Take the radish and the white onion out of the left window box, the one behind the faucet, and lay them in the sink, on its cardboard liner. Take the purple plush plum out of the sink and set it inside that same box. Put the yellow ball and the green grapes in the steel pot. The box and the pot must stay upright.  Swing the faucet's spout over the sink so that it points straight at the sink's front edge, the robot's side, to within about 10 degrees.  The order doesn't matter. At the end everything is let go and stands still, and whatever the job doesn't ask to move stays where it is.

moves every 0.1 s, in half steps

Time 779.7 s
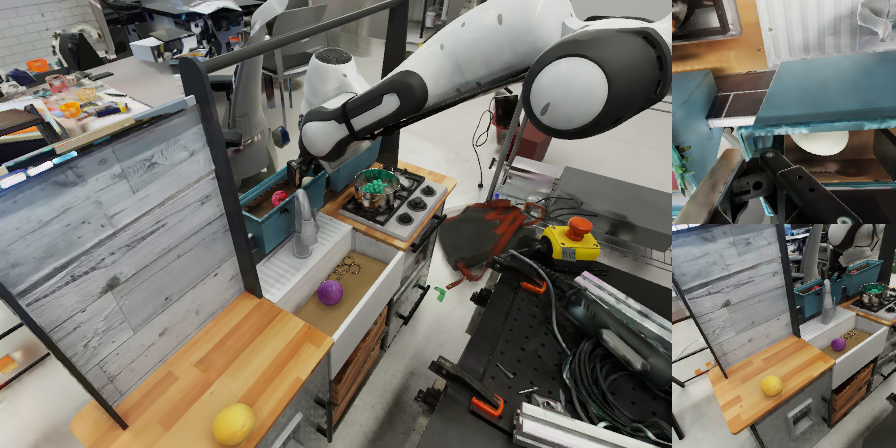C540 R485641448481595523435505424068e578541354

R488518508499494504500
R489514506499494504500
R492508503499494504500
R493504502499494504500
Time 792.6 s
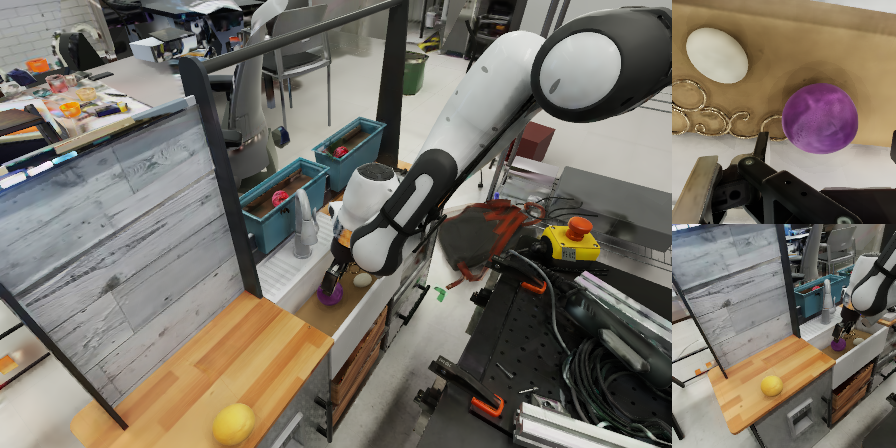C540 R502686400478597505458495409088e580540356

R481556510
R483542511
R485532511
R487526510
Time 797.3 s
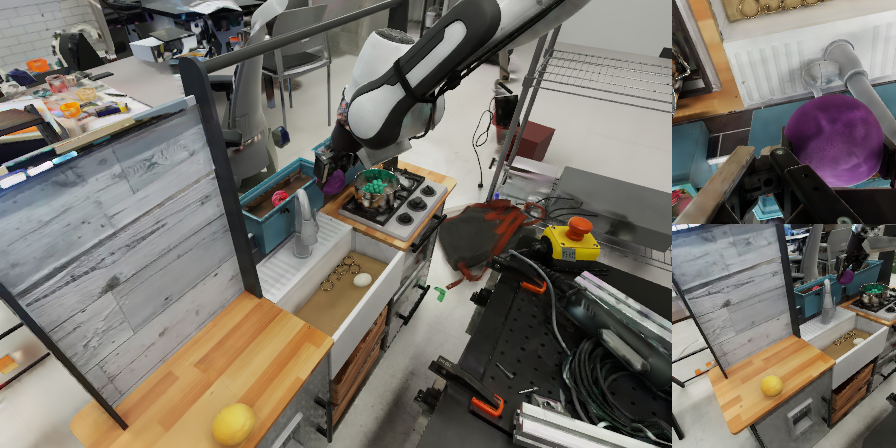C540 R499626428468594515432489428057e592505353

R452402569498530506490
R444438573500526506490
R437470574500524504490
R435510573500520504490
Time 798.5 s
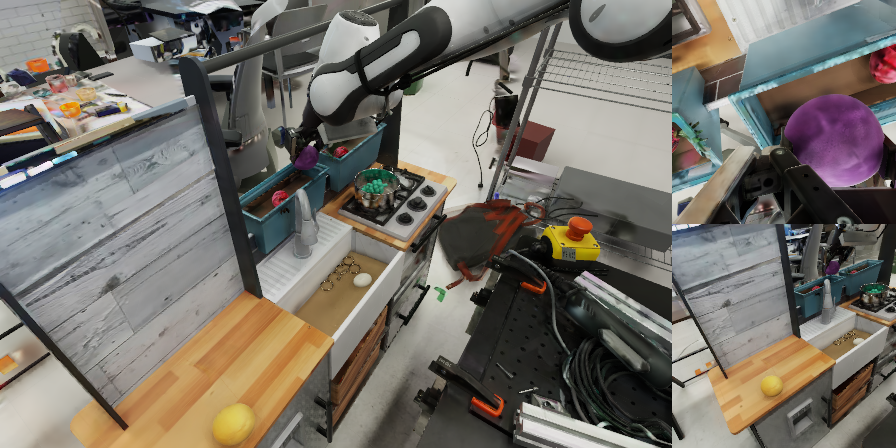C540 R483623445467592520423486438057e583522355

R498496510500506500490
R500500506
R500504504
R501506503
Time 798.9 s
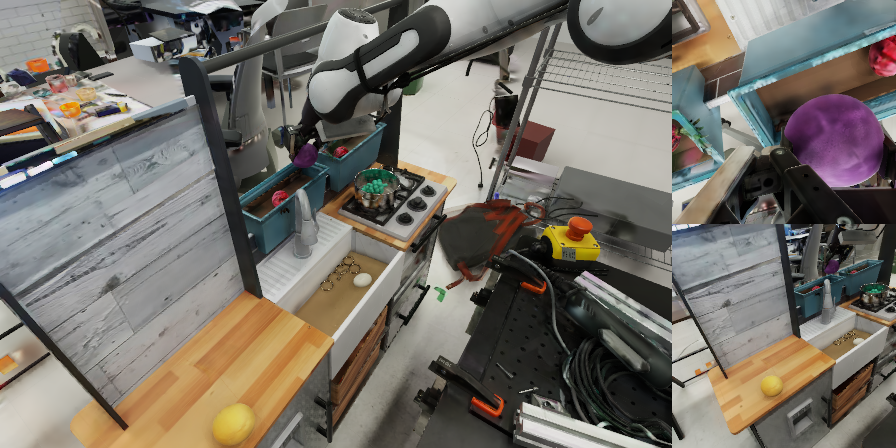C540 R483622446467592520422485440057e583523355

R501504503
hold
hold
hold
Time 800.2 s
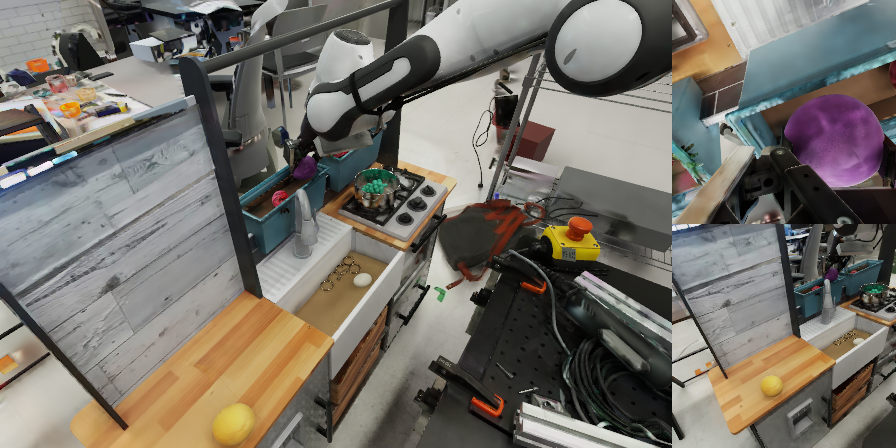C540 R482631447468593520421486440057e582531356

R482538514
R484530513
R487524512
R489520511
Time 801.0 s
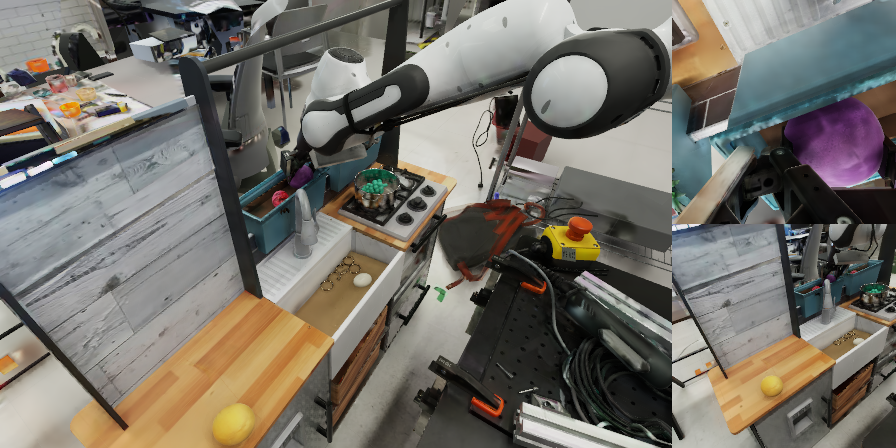C540 R479639449468593520421486441057e580543356

R495510507
R496506505
R498502506
R499500504
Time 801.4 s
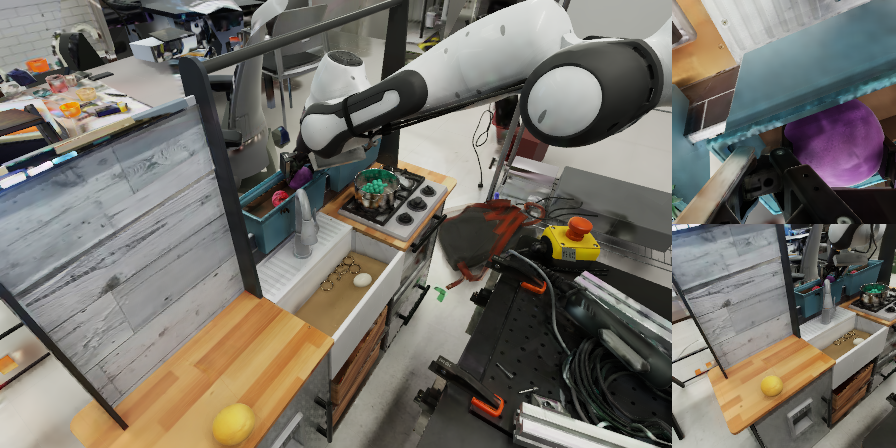C540 R479640449468592521421486441057e580545356

hold
hold
hold
hold
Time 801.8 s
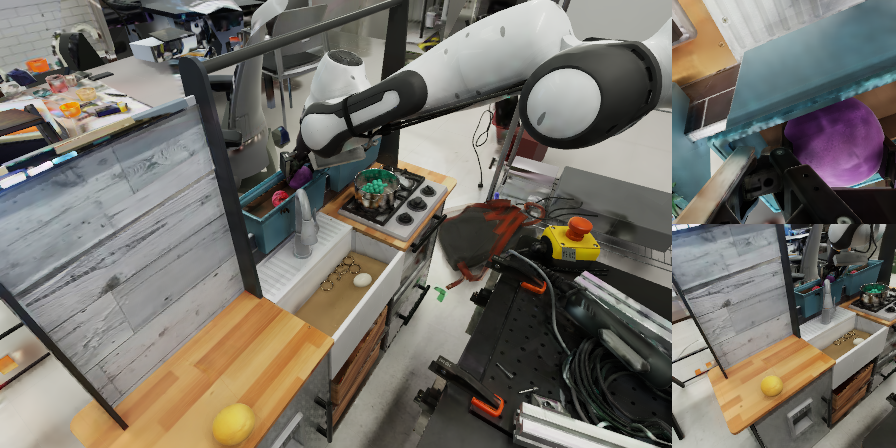C540 R479640449468592521421486441057e580546356

hold
hold
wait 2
R500500500500500500515
R500500500500500500515
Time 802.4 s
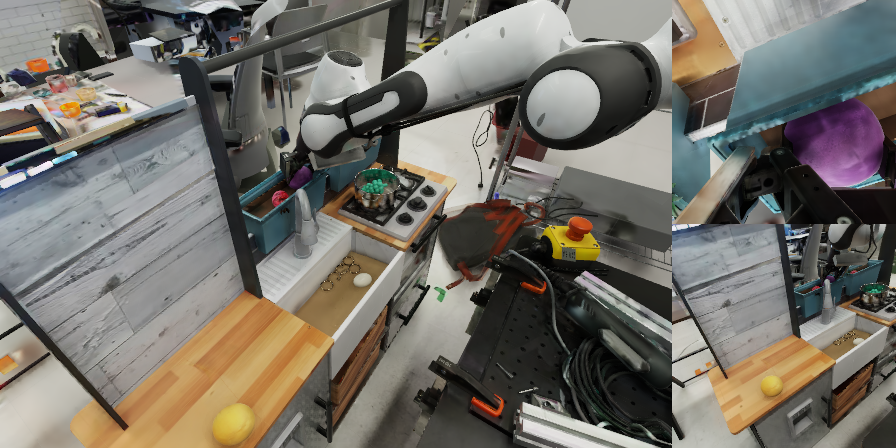C540 R479640449468592521421486440060e580546356

R500500500500500500515
R500500500500500500509
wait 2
R504480495
R510462491
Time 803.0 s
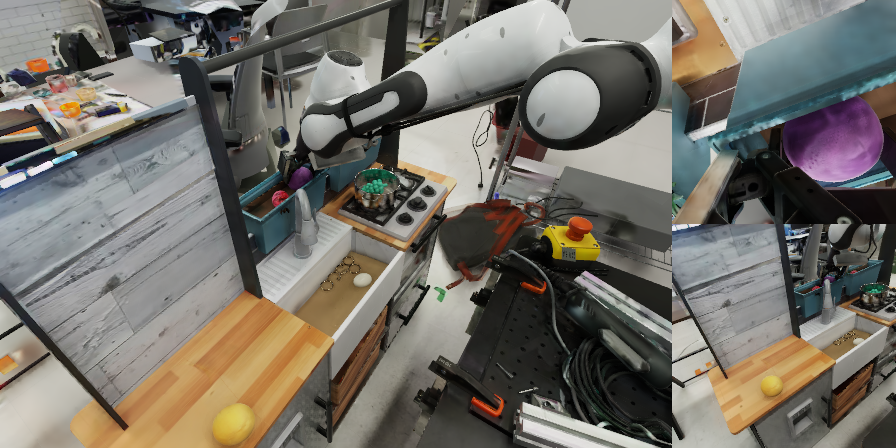C540 R479640450468592521421486440072e580545356

R521426480
R532398467
R544384436495502496500
R557382408492506493500
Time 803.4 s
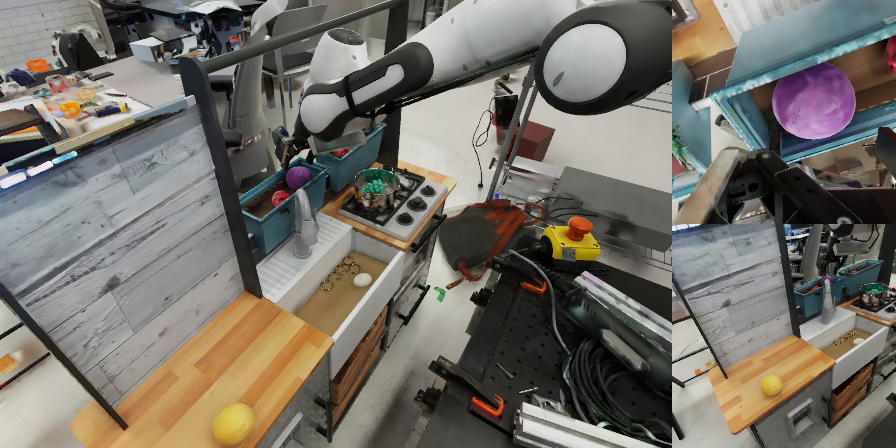C540 R479628448467592522422487439072e580533355

R562402389487510489500
R565424377484512485500
R564442373483514483500
R558464396487514484500
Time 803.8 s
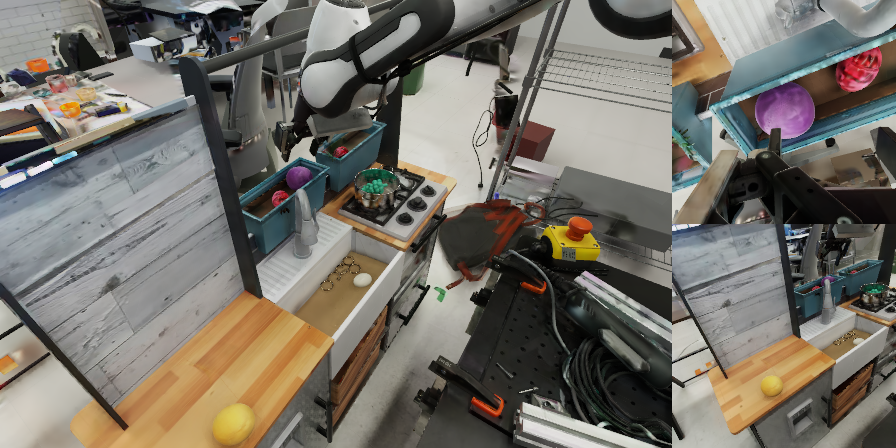C540 R482616435473595518420488442072e582514350

R551474395487514484500
R548480394485514483500
R543484388485516483500
R538496386485516483500
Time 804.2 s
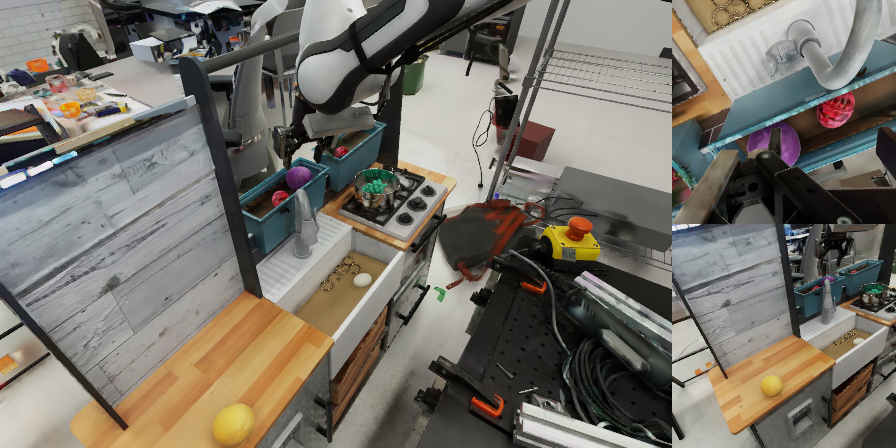C540 R485615423480597512416490446072e582506345

R533508386486516482500
R531516398487514484500
R527530414491514486500
R527538431492512488500
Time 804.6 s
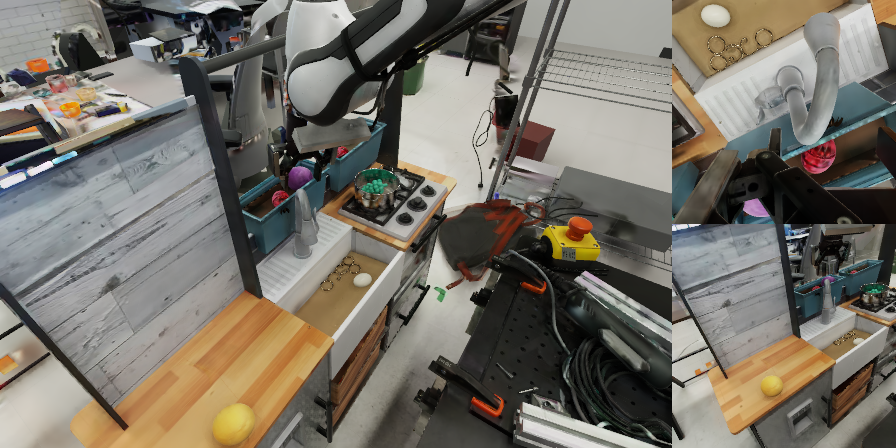C540 R485618409488599507413493450072e580504341

R525540446494512489500
R522528461497510492500
R518528475498508495500
R515530484499506497500
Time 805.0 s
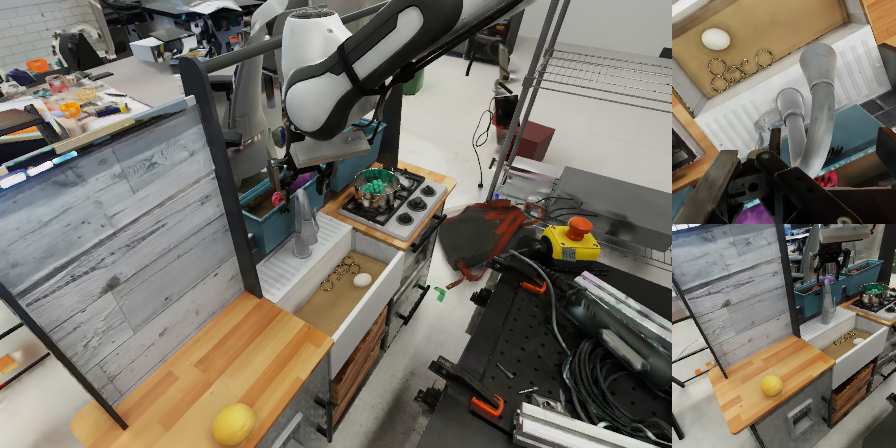C540 R486623405491599505412494452072e579505340

R513530488501506498500
R510530491501506498500
R505526491
R503524493
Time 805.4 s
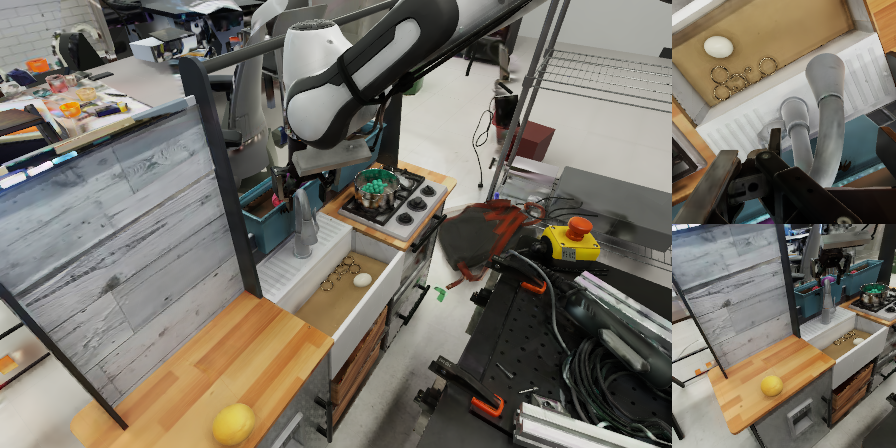C540 R488626404493600504412495453072e578506340

R500522496504506501500
R497522497504506501500
R497518497504506501500
R496512499504506501500
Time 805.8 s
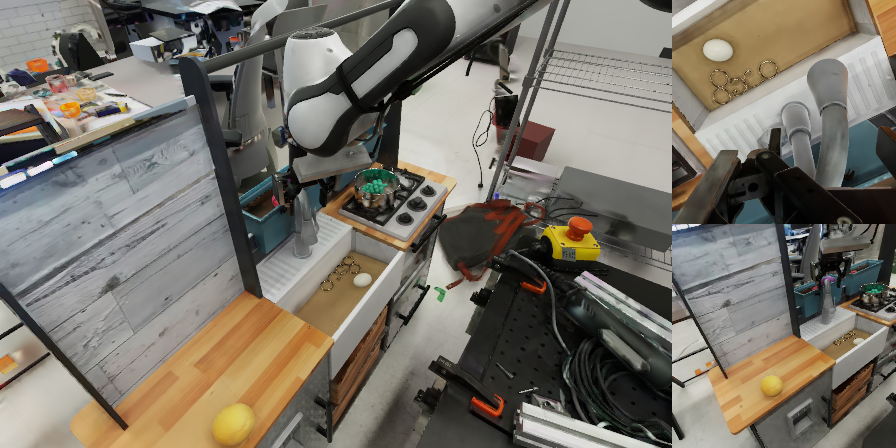C540 R488630403493600503412495453072e578507341

R496506500503504503500
R496502500503504503500
R496502500503504503500
R497502501504504501500
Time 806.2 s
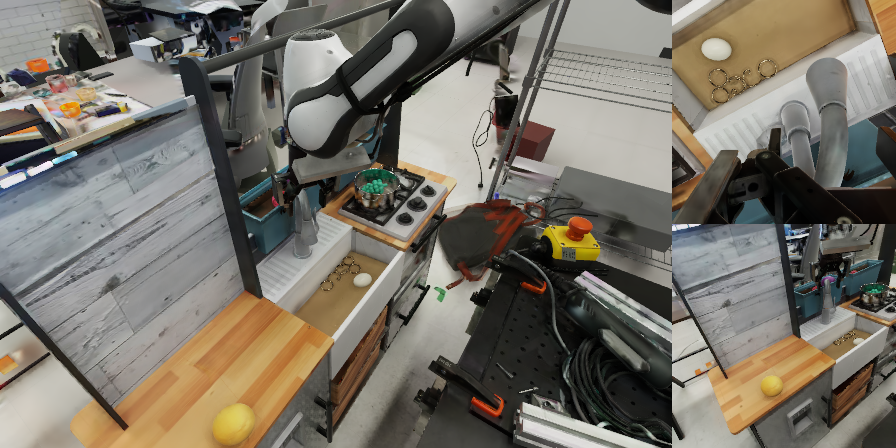C540 R488630404492600504412495453072e577507341

hold
R501504496
R500502496
R502502494
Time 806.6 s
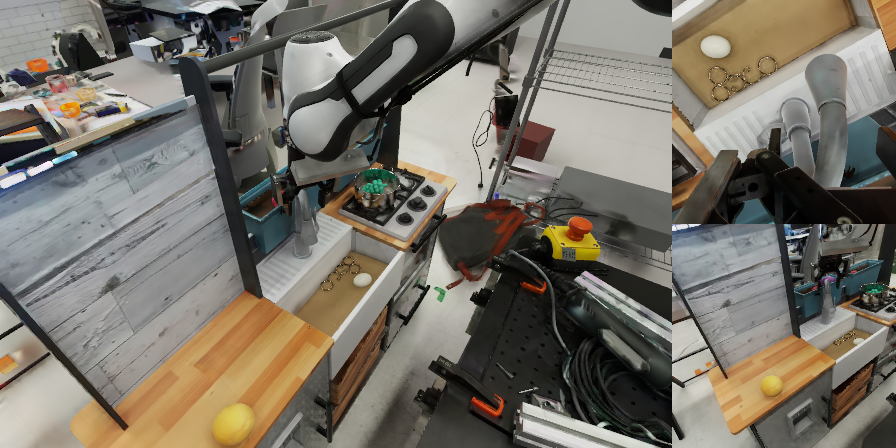C540 R487630404492600505411496454072e577508341

R504500495
R504498495
R503498497
R503498497
R503496497
R503496499
R503496499
R503496499
R503496499
R503496499
R503496499
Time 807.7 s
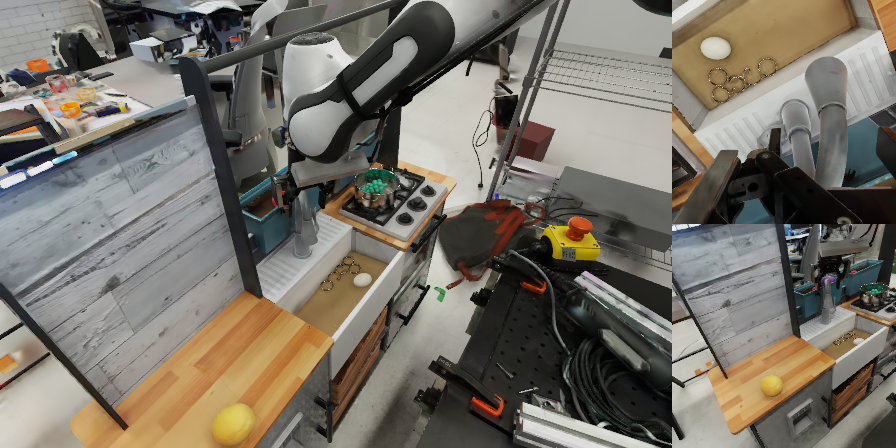C540 R487631403492600505411496454072e577508340

R503496499
hold
hold
hold
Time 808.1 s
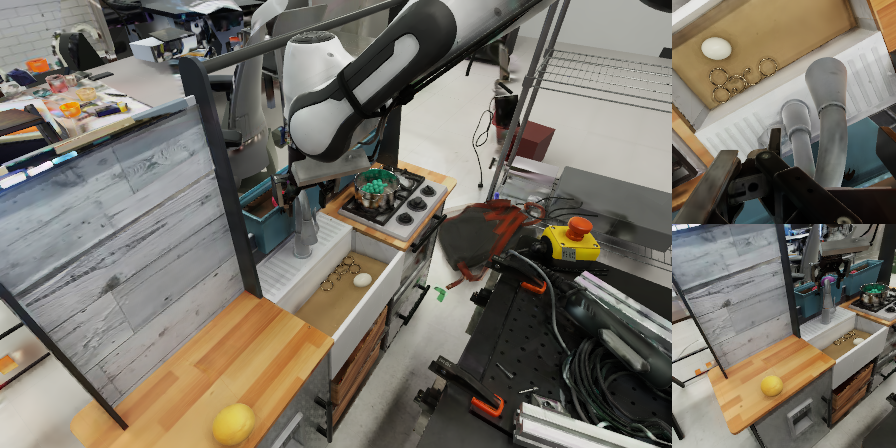C540 R488630403492600505411496454072e578507340

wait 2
R515502510500492500500
R531502519500484500500
R542502525500478500500
R545500528500474500500
R542498529502464501500
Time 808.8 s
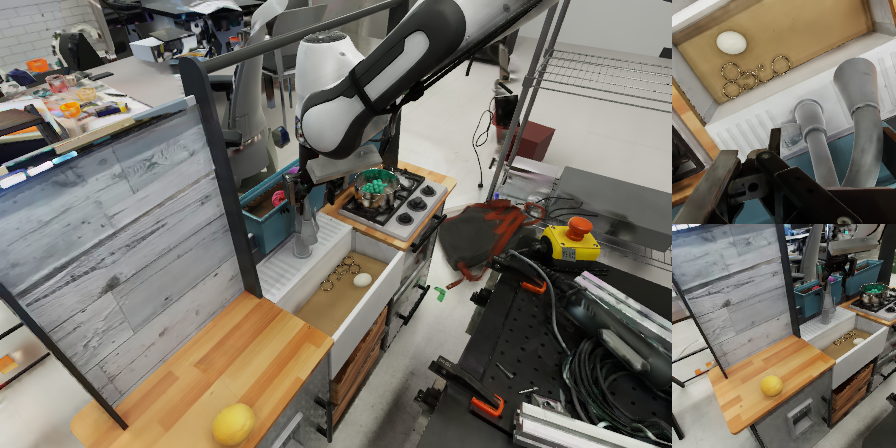C540 R493631407493600505415497447072e580506342

R535496526502456501500
R523496518502464501500
R519498518503466499500
R514498518503466499500
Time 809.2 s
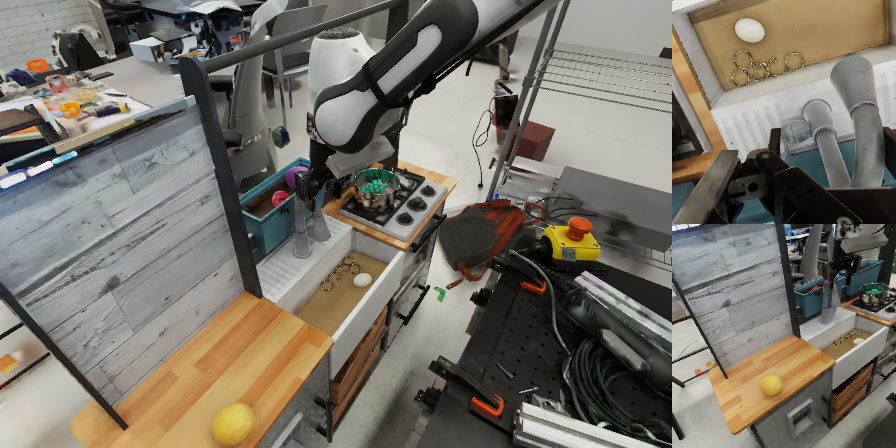C540 R497630410492600505425498433072e583505345

R512498520503466499500
R512500518502472501500
R512500520500474500500
R509500521500474500500
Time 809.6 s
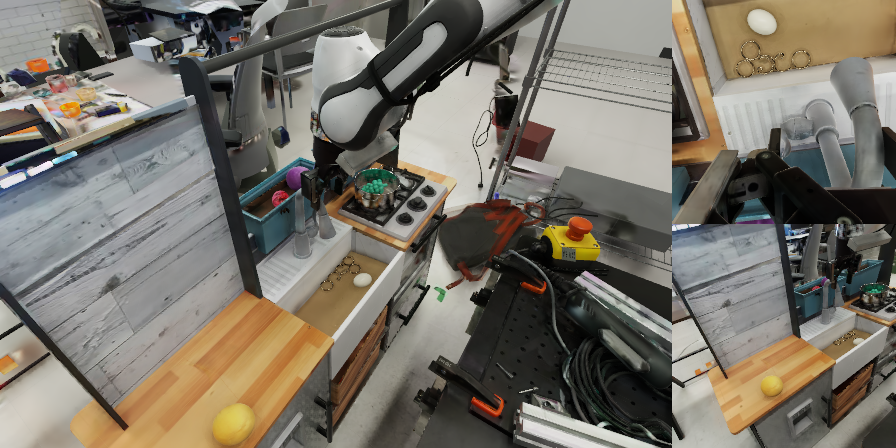C540 R499630412492600506434499424072e584505346

R508500523502472501500
R507500522501476498500
R504502517500482500500
R499502513500488500500
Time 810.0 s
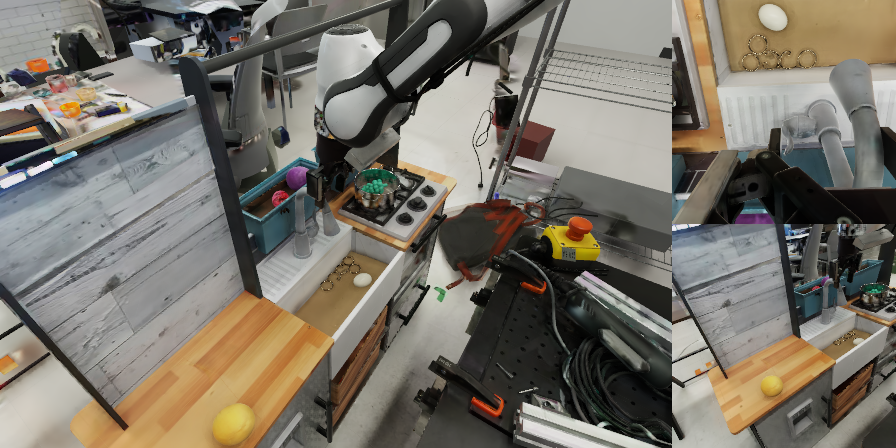C540 R500630414492600506442500419072e586505347

R498502510500492500500
R496502509500494500500
R496502509
R496502509
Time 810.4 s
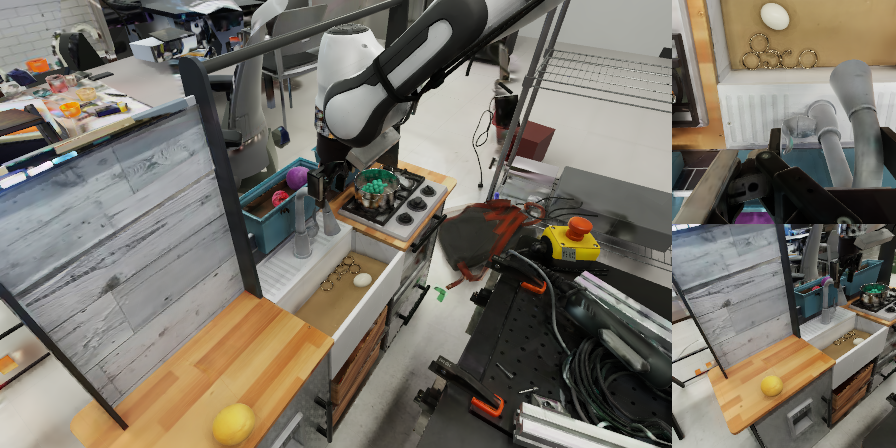C540 R500630414492600506444500417072e586505348

R497502507
R497502507
R496504505
R495504502
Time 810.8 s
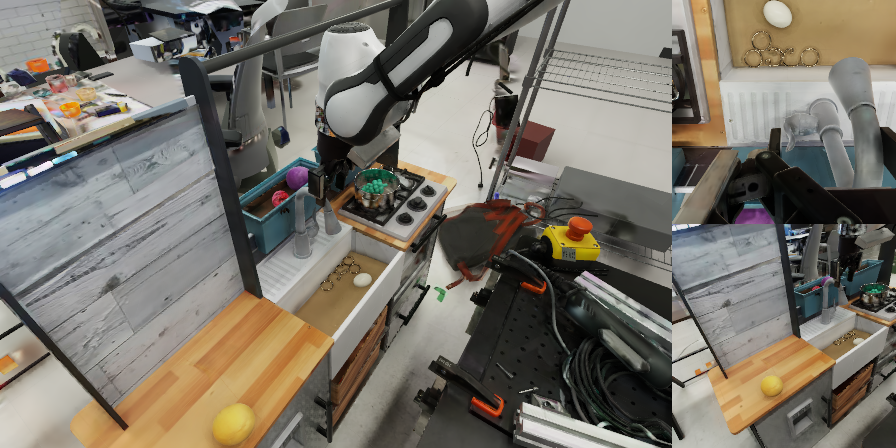C540 R500629415492599506444500417072e586505348

R496506500
R496506499
R498504499
hold
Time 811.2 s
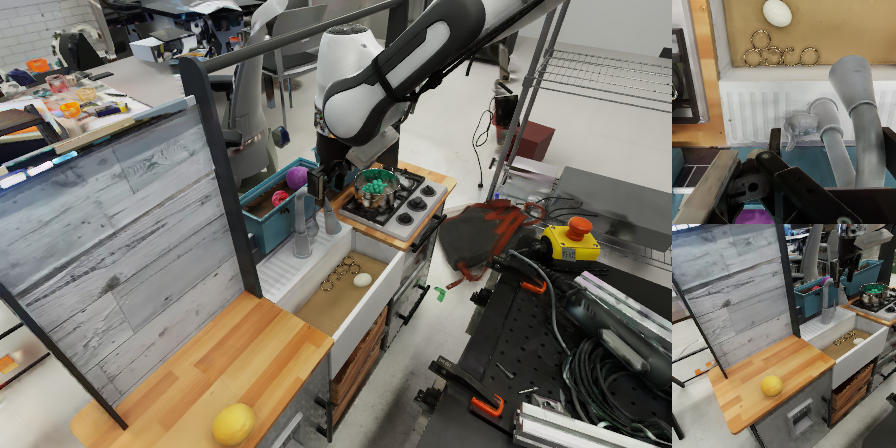C540 R500630415492599506444500417072e586506348

hold
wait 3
R498484495
R494468493
R482458497501500503500
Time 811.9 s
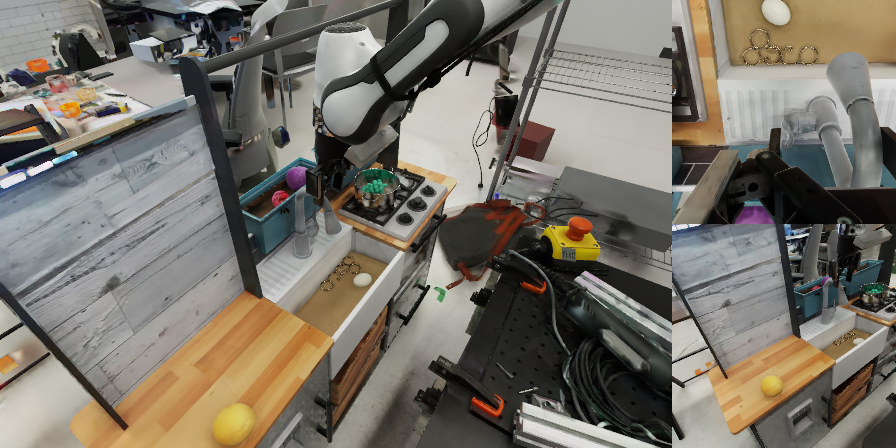C540 R499629415491599505444500417072e586506348

R474450501502500507500
R458456509505498515500
R447464516507496520500
R426480531511494528500
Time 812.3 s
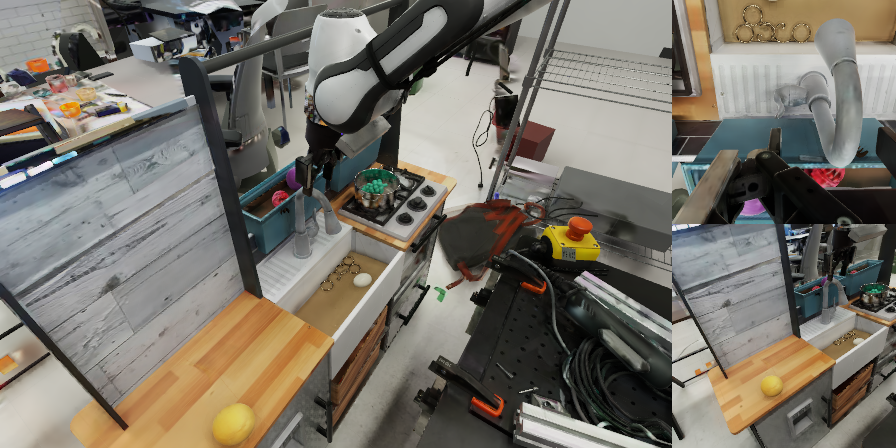C540 R492623417485599508446498416072e585506348

R410494544513494533500
R408510550511496528500
R412522550508498523500
R428524541507498516500
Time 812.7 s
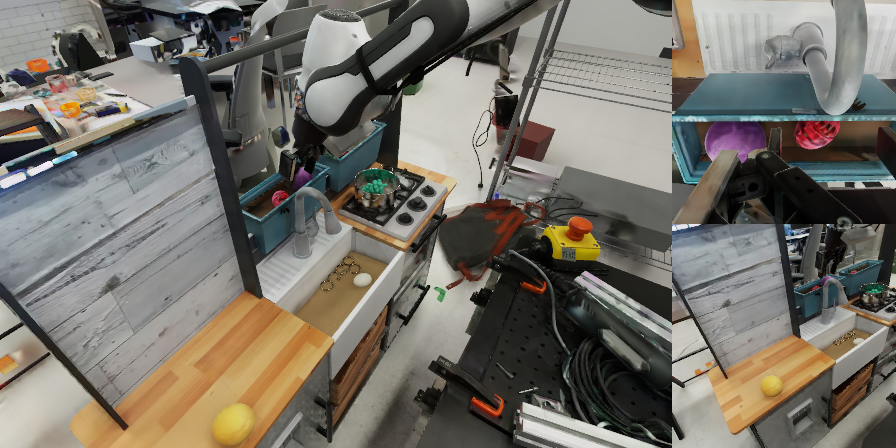C540 R483622422475596511447496415072e584511350

R443518531504498512500
R460512521503498508500
R472504513504500506500
R480500507
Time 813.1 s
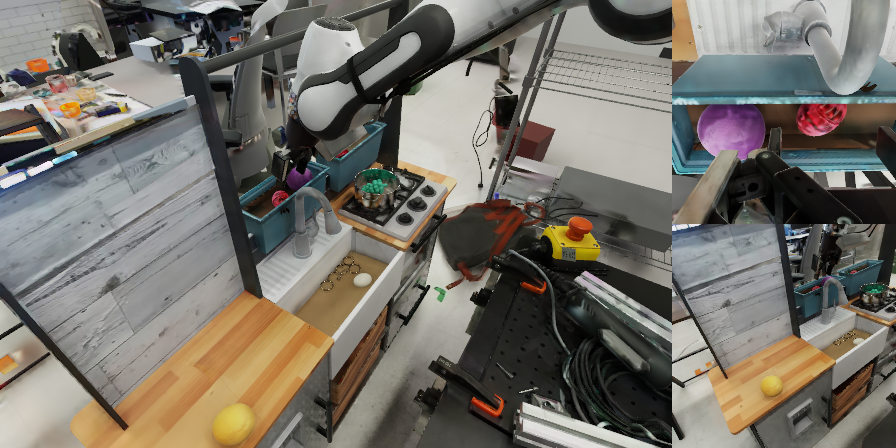C540 R477625426471595512448495415072e582518352

R484498502
R486500499
R488500498
R490502498
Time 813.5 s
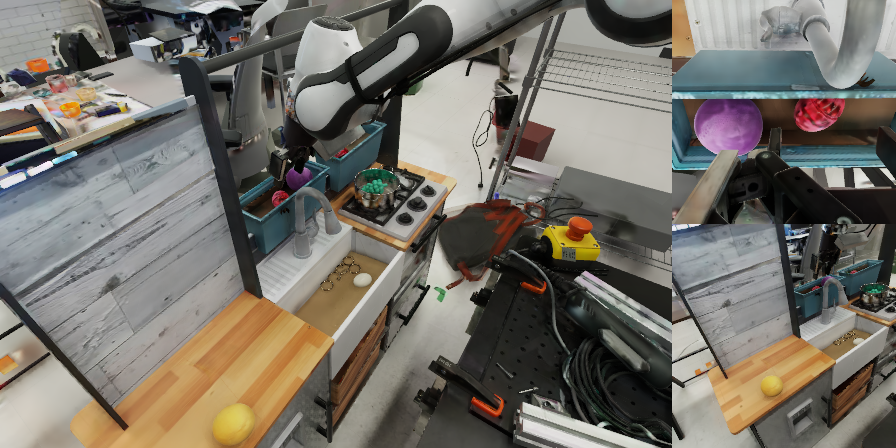C540 R476625425471595512448495415072e582518352

R493502502
R498502506
R500502504
R503500503
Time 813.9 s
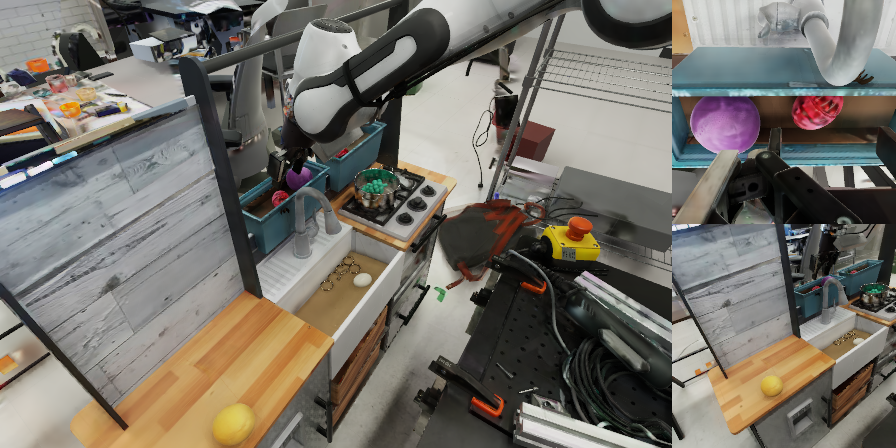C540 R475625426470595513448496415072e581519351

hold
hold
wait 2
R492520503497498501500
R484542507
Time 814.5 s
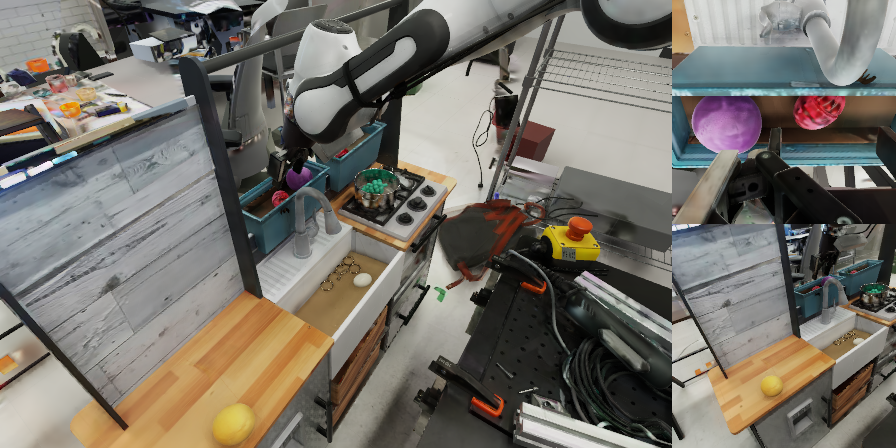C540 R475626426470594513448496415072e581520352

R477560510
R472566511
R472562513497498501500
R473550513
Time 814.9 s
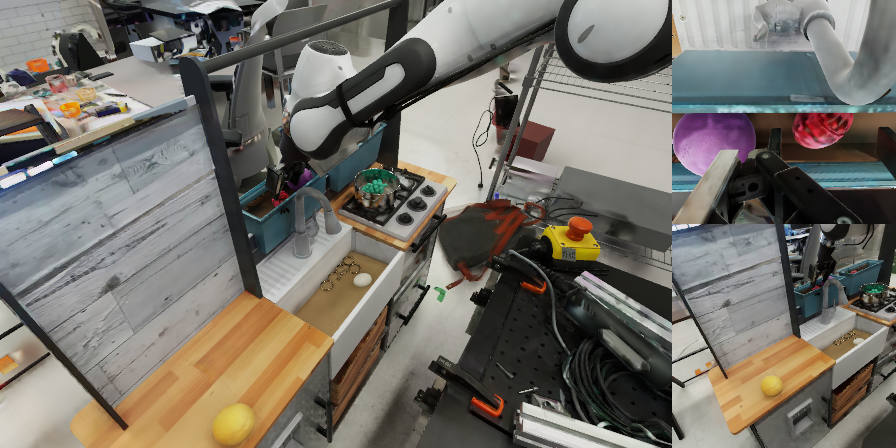C540 R472634427469594513449495414072e579528353

R478536513
R483526511
R486520509
R489518506
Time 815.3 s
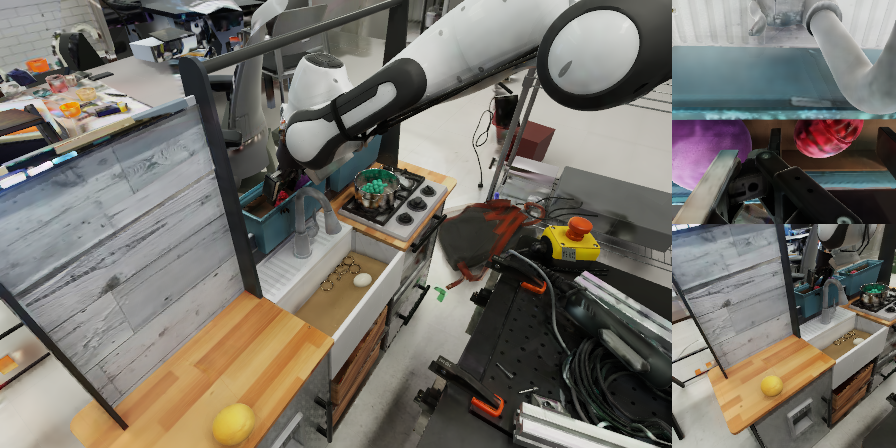C540 R470639428469594513449495414072e577535353

R491518507
R492520505
R494518504
R497512503
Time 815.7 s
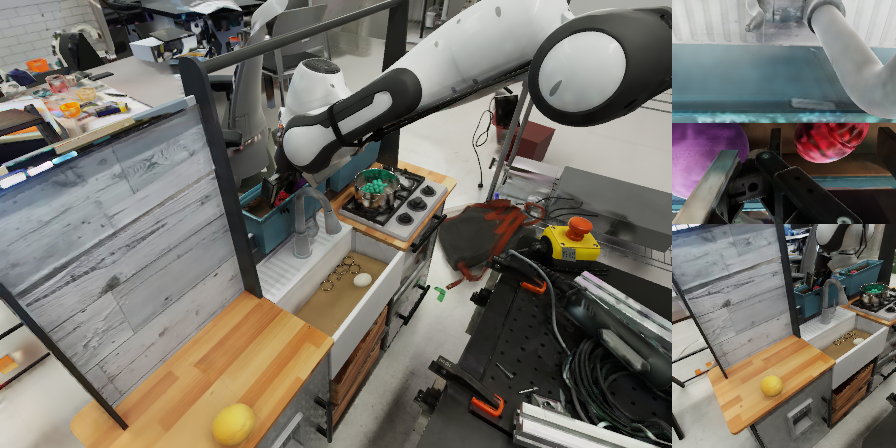C540 R469641428468594513449495414072e576538352

R499508502
hold
hold
hold
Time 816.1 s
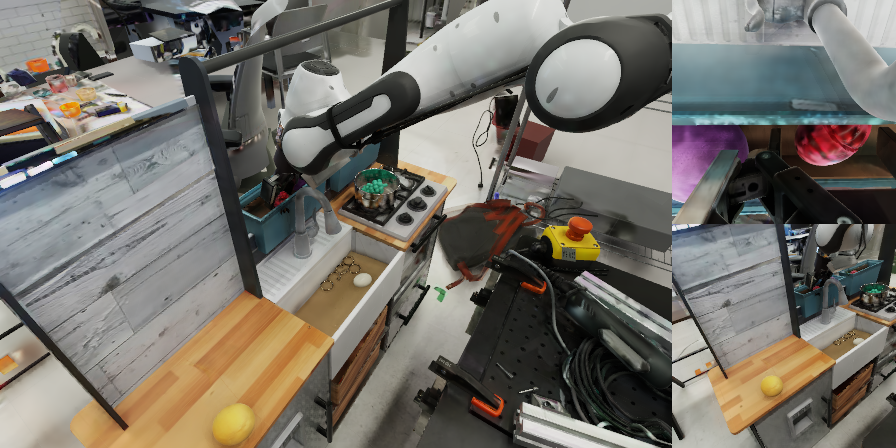C540 R469642429469594513449495414072e576540352

hold
hold
hold
hold
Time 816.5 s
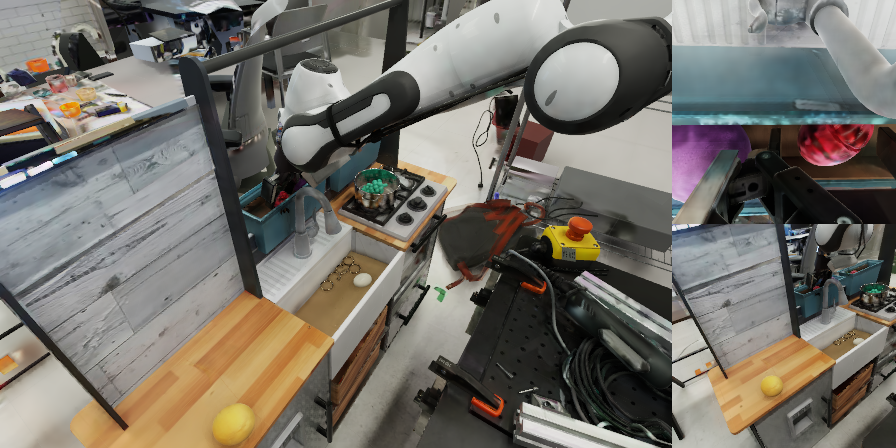C540 R469642429470595512449495414072e576541352

hold
hold
hold
hold
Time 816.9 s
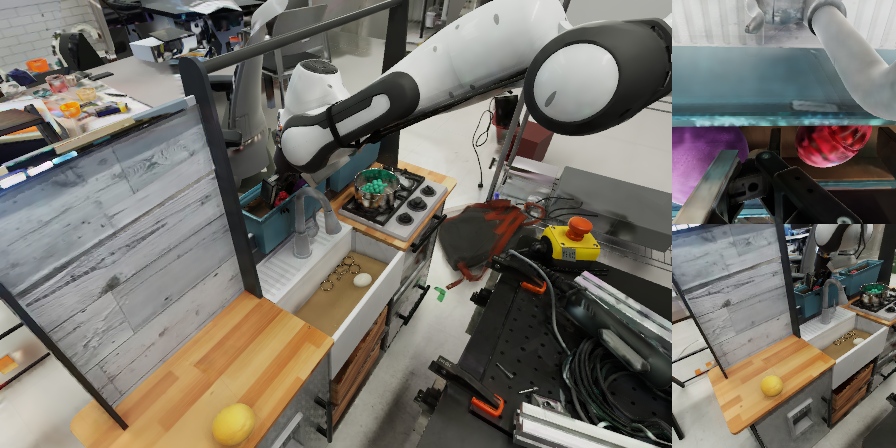C540 R469642429469594512449494414072e576541352

hold
hold
R502498501499500502460
R502498501499500502460
R502498501499500502460
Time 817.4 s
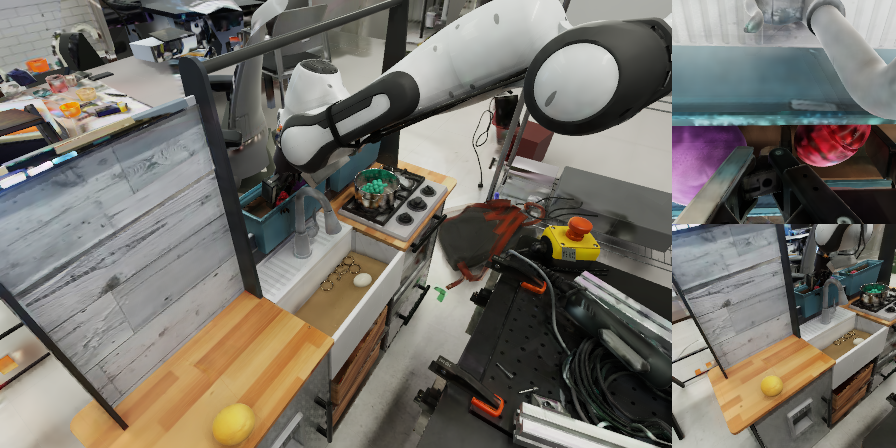C540 R468642428469594512449494414058e576541352

R502498501500502500460
R502500501500502500460
R502500501500500500460
R501480503502500505460
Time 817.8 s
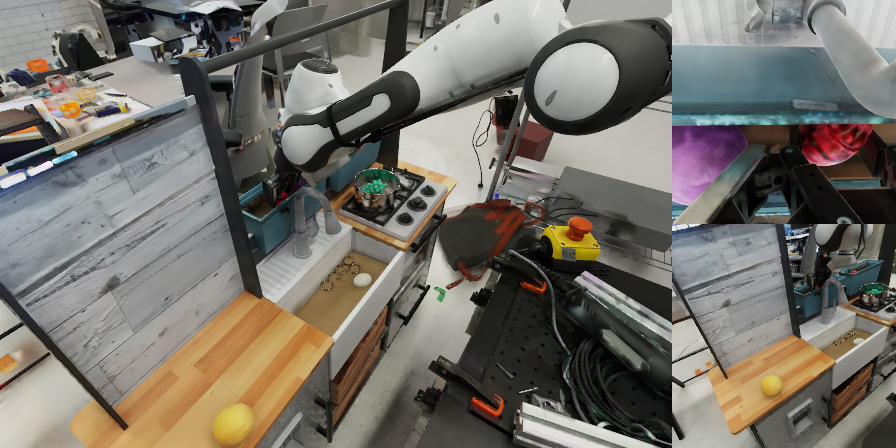C540 R468642429469594512449494414047e576540353

R500462504507500509490
R502434501508500512490
R507412492508500512490
R514408465506496507490
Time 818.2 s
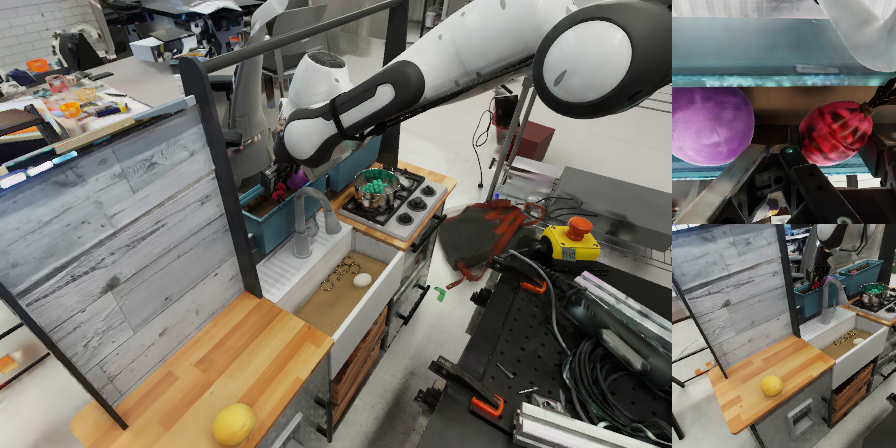C540 R466634431462591516449494414047e577535353

R521412441504494501490
R529432415502490494490
R534450395502488488490
R538466397503488486490
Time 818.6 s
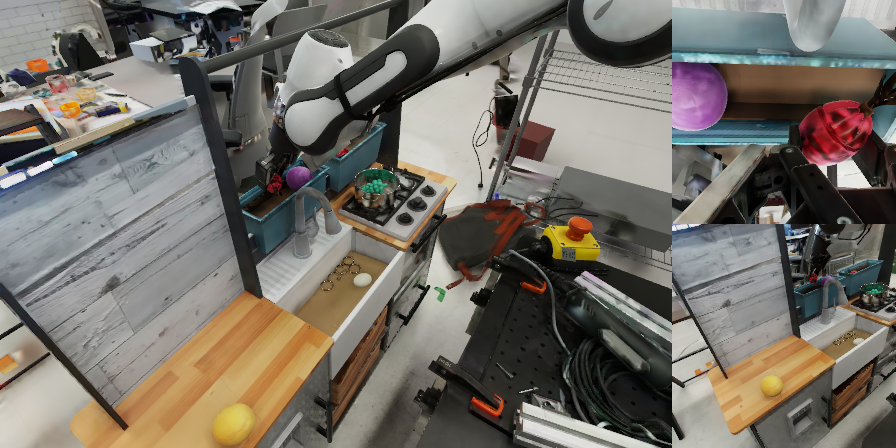C540 R466625424461591515452494412047e579523351

R543484394504486484490
R549498397507484483490
R550506410508486484490
R553520418509486482490
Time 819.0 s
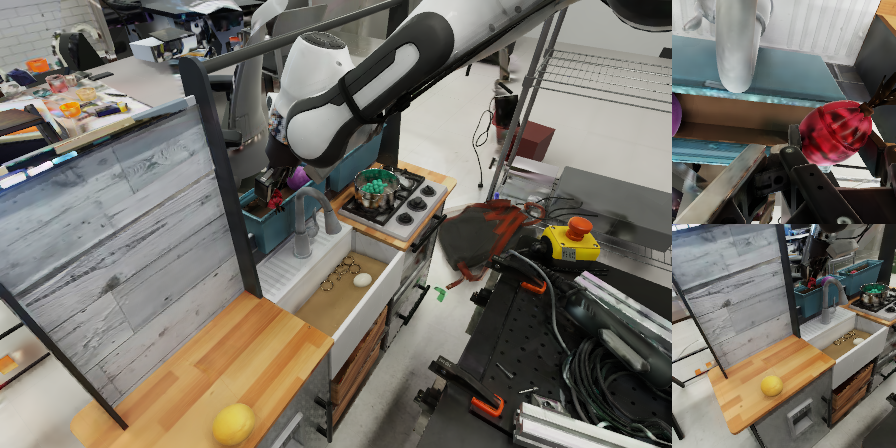C540 R468626407466593511461497408047e579513347

R557532426509484482490
R556538434508486484490
R554548444508486484490
R554556450510484485490
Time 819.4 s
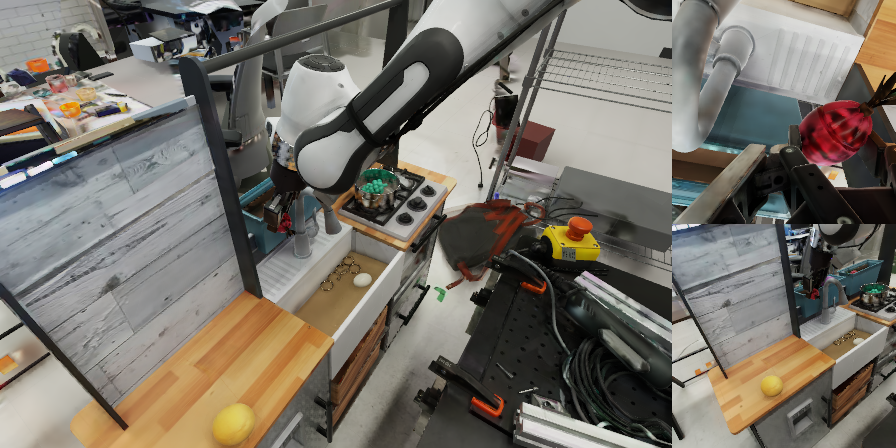C540 R473632397472595510468500405047e579510344

R552562456510482485490
R539542470508486490490
R537548476508486490490
R536558480508484490490
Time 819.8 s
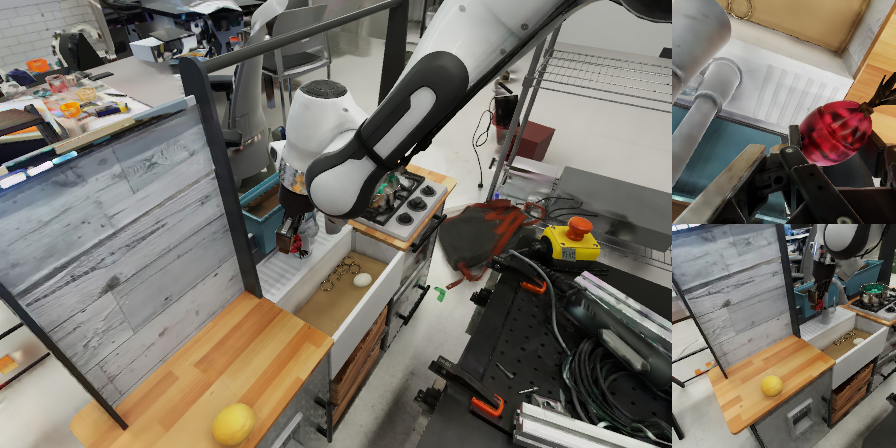C540 R479642390478597509476503403047e577511343

R538574478509482488490
R527560485507486492490
R525566486507484492490
R527570487507482492490
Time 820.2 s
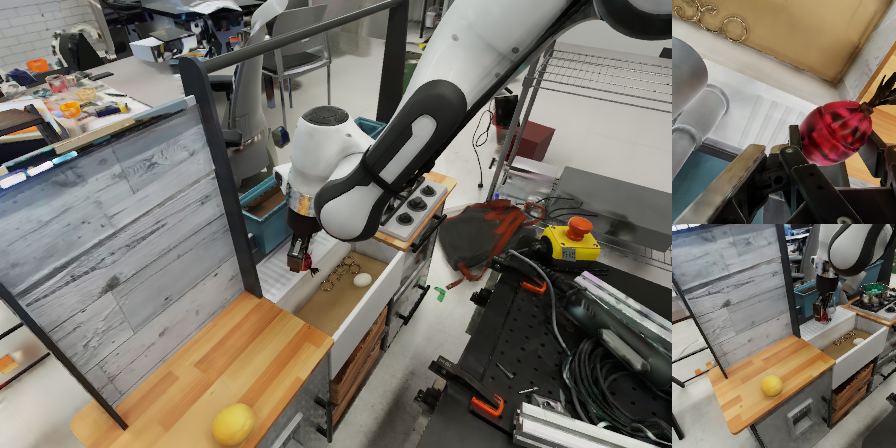C540 R484652386483598508484505401047e575515343

R530578488508480490490
R522560493509486493490
R521566495508484495490
R520570497507484492490
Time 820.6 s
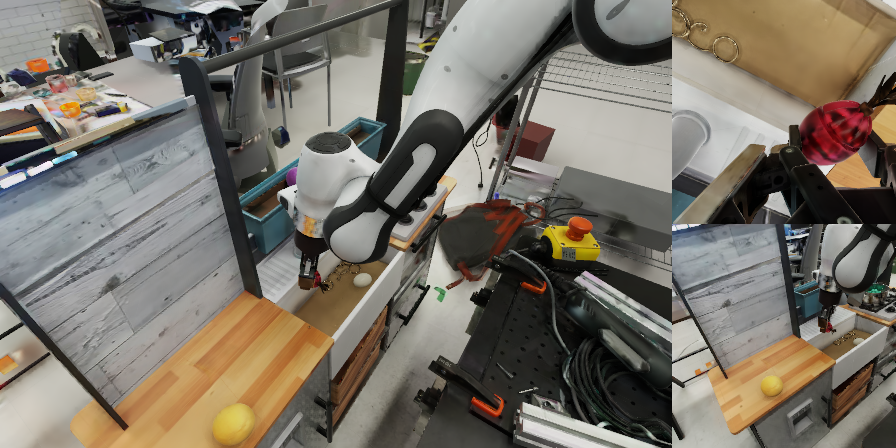C540 R488661383486599507490506401047e574519344

R524582499507480492490
R513562505508486495490
R511570511508488497490
R511576515508490497490
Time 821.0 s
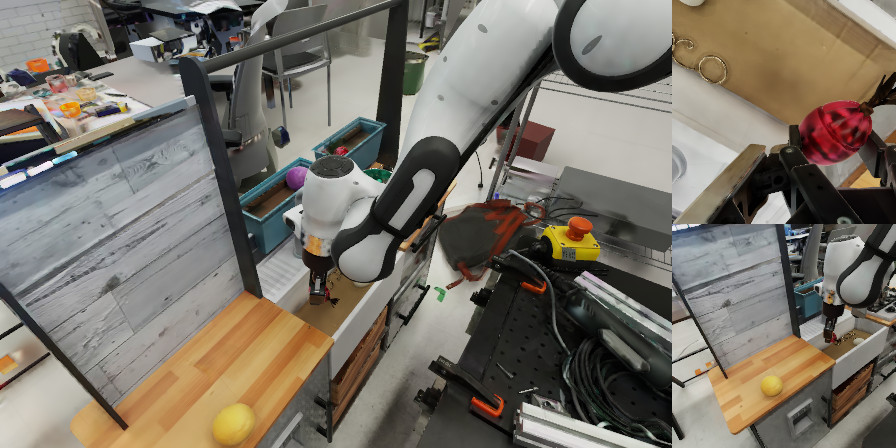C540 R493672381490599506498506400047e572525344

R513586516508490497490
R508568518509492499490
R501568520508494501490
R496562522508494501490
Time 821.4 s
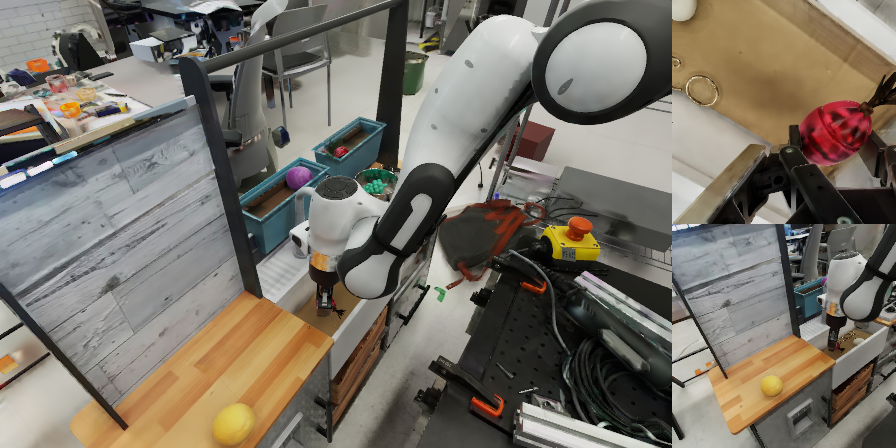C540 R496681381491599506500506400047e571532345

R492558525508496501490
R491554524507496503490
R491546522507496503490
R490540520507496503490
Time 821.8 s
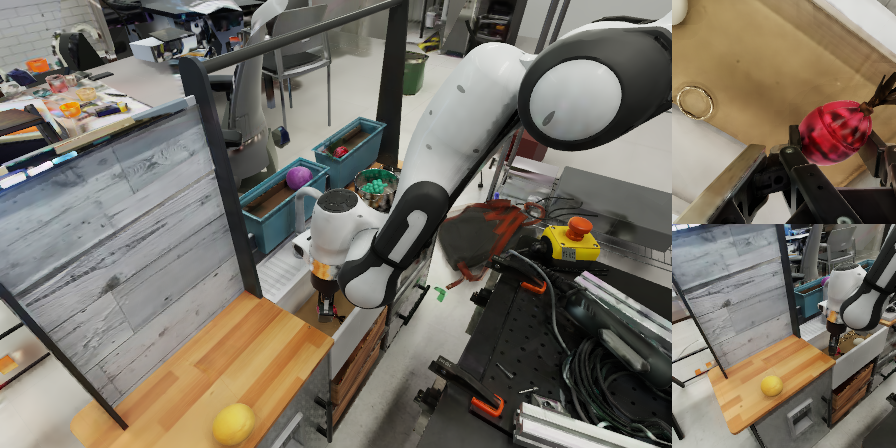C540 R497689382492599507501507400047e570539346

R488532519507496503490
R488528519507496503490
R488526519506496500490
R489524517506496500490
